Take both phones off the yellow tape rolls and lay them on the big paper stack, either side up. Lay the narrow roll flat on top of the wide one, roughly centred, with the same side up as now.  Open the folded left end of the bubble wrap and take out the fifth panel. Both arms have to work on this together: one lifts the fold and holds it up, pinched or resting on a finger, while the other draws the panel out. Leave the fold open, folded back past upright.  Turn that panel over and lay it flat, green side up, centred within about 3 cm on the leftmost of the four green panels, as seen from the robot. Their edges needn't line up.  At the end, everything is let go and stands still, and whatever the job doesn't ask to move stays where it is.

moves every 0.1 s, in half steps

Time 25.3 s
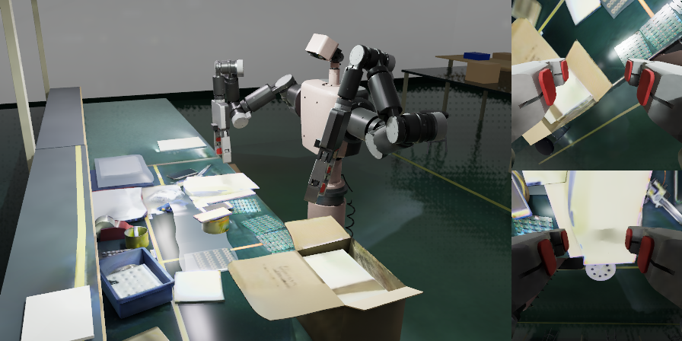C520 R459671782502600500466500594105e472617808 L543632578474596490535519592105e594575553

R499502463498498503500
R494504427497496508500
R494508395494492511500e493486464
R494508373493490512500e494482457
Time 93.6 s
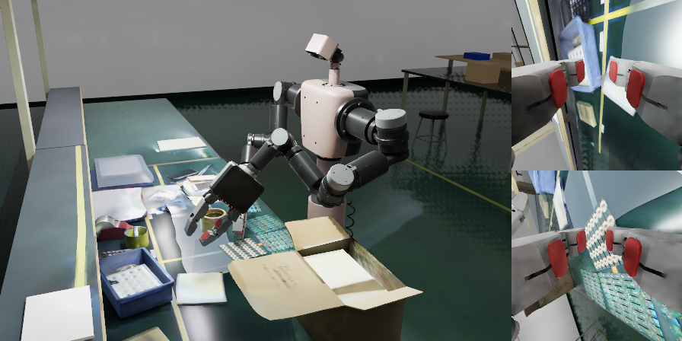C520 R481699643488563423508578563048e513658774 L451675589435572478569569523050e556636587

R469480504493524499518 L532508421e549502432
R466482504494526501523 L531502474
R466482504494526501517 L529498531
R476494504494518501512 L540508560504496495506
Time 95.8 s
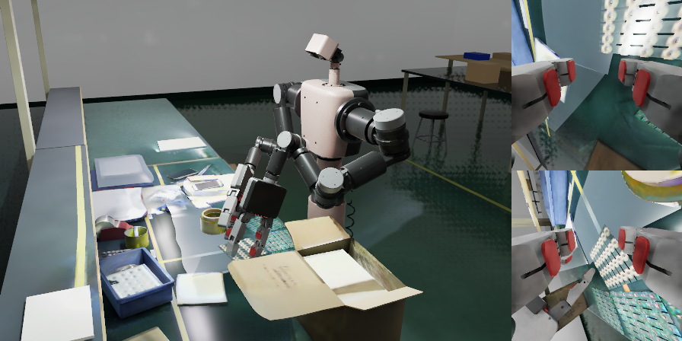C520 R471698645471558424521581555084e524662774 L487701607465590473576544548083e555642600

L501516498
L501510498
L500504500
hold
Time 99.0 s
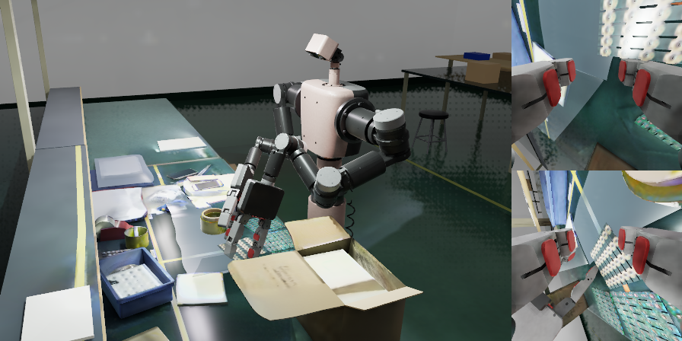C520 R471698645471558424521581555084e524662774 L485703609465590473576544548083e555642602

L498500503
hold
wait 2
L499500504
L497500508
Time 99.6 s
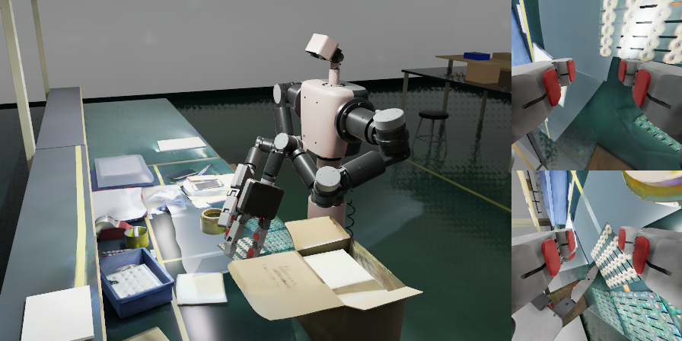C520 R471697645471558424521581555084e524662774 L485703610465590473576544548083e554642602

L496500505
hold
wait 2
L499498502
L499498504
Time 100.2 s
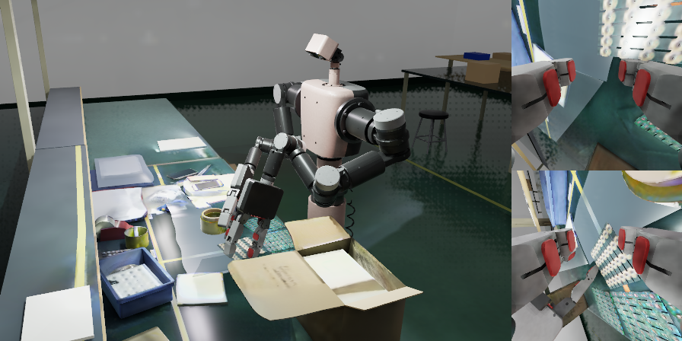C520 R471697645471558424521581555084e524662774 L485703610465590472576544548083e554642603

L498500503
hold
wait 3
L499500504
L498502506
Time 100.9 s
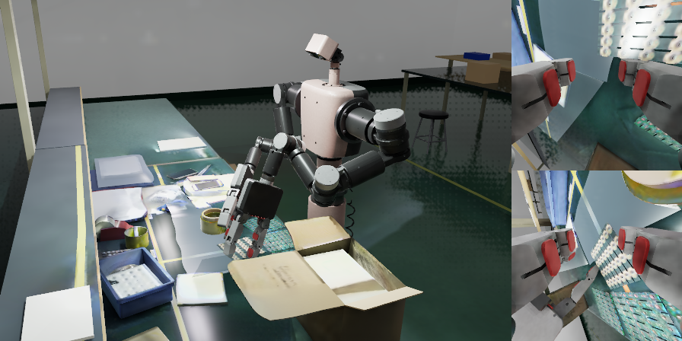C520 R471697645471558424520581555084e524662774 L485703610465590472576544547083e554642603

L498502503
hold
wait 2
L498498503
L496498505
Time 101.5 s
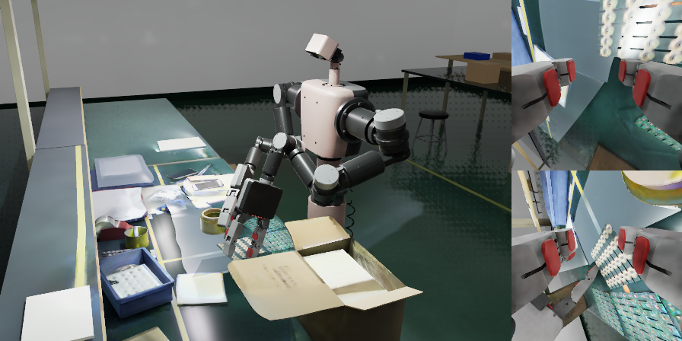C520 R471697645471558424520581555084e524662774 L484702610465589472576544547084e554642602

L499494502512496507500
L502490497521496512500
L505486494528496517500
L504482495531498522500
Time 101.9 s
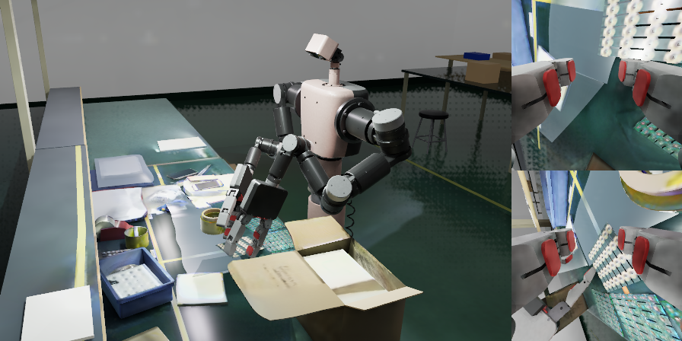C520 R470698645470558424520581555083e524662774 L485701610458589483573544553083e560646596

L501472496532498520500
L501466498532498518500
L496460505527500511500
L487454510522500505500
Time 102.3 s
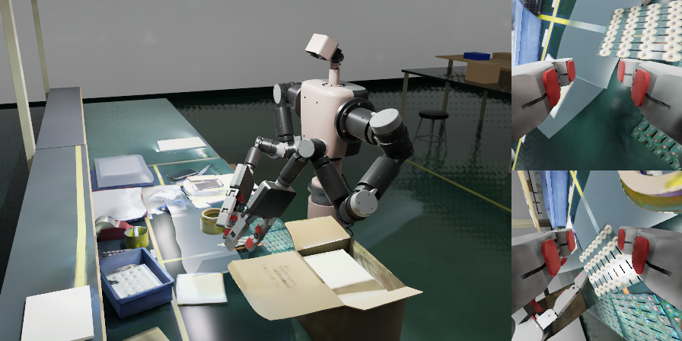C520 R470698645470558425520581555083e524662774 L485694611447585504568539562083e572650587

L480456522513504500500
L478456528505508497500
L475456529502508497500
L475460531503506500500
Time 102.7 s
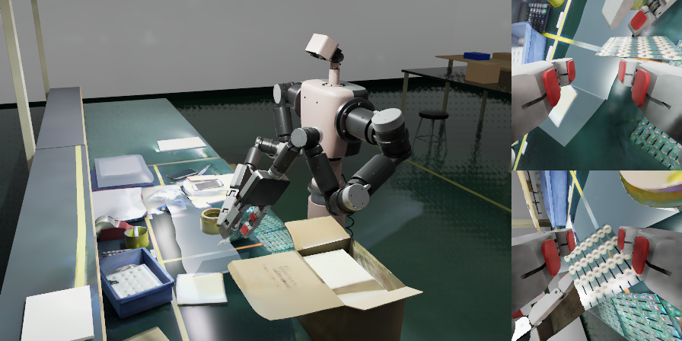C520 R470698645470558424521581555083e524662774 L479684618449585513571534562084e563643589

L476468530500506500500e469470504
L479474527e473472502
L490486513
L498496503
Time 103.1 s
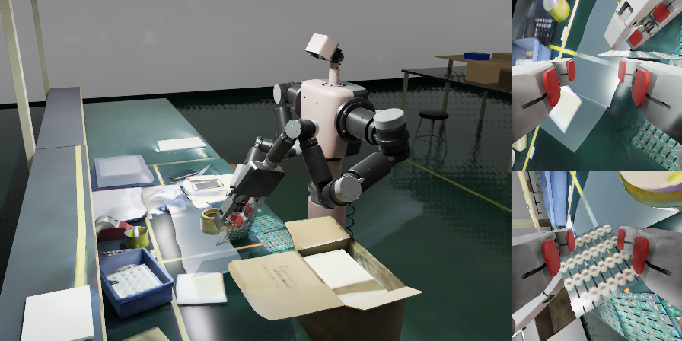C520 R470698645470558424521581555083e524662774 L475678622448585514572534560084e558638589

hold
hold
R500502503500500500482 L499502504496510502500
R500504503500500500482 L498502509492520504500
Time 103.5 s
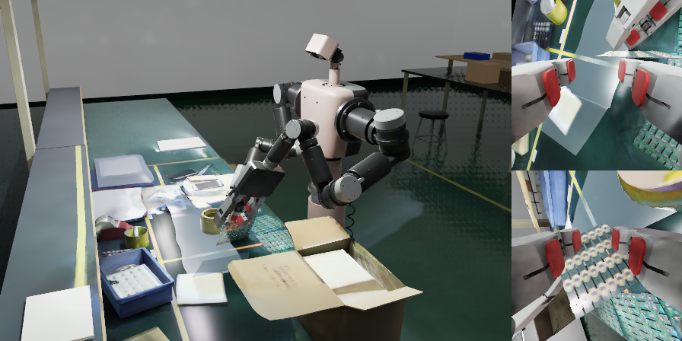C520 R471698645471559424521581555061e524662774 L475679623449585515574535557084e558638589

R502508504500500500485 L497502513488532506500
R502510507500500500481 L496502518484540508500
R504516508500500500484 L497502520480548509500
R502516507500500500485 L499500524477556510500
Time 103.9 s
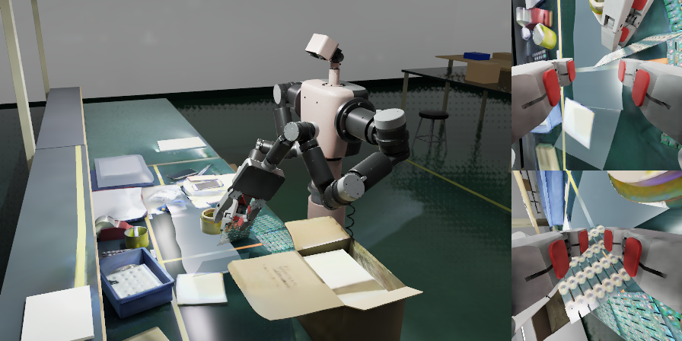C520 R472701646471558424521581555032e525663776 L475679629450584521586546521084e559637586

R501516506 L506504525474556510490
R501514506 L510506526474556510490
R502508504 L513508526474558510489e502478471
L513508526476558511490e502476471
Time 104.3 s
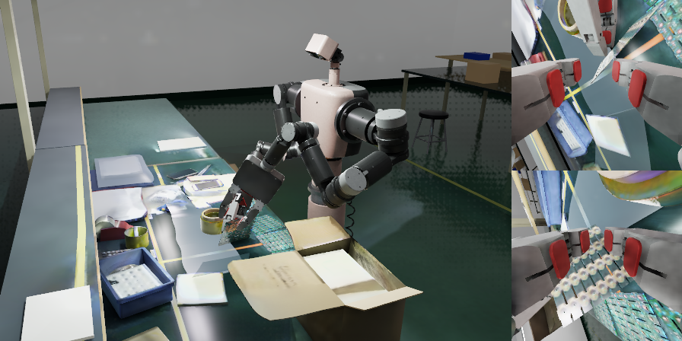C520 R472703647471559424521581555032e526663777 L477681635454585527580553472063e559633581

L516512518474556510486
L516514515475556509486
L516516512477556510482
L517518508477556510485
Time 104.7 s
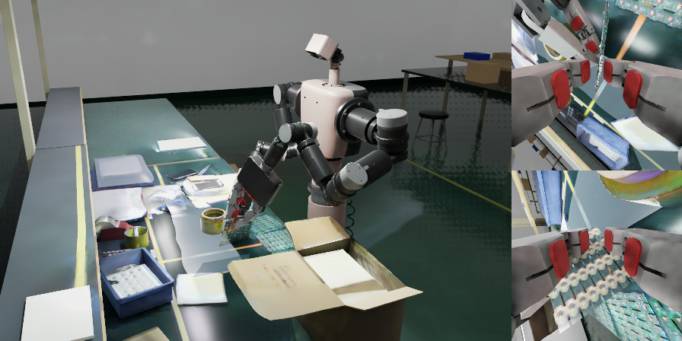C520 R472703647471559424521581555033e526663777 L481684639460587530554549431031e559630578

L514512501485536506493
L509506495492516504490
L506504492496508502495
Re509500495 L505502491500502500495e508494486
